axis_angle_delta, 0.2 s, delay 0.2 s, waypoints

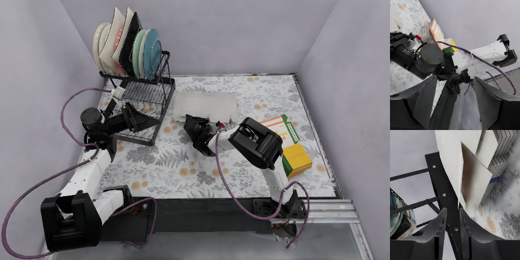R 399 65 68, 93 10 -35, -36 3 -93, 16. L 241 165 280, 42 -91 3, -51 -20 84, 52. Camera -140 6 849, 52 3 -86, 2 -100 -2

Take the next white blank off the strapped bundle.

right position: 1.4 0.4 -1.6; rotation: -0.73 -0.29 0.63 1.3; gripper: 1.8
left position: -0.1 -0.1 0.0; rotation: 0.64 0.34 -0.69 0.4; gripper: 5.2
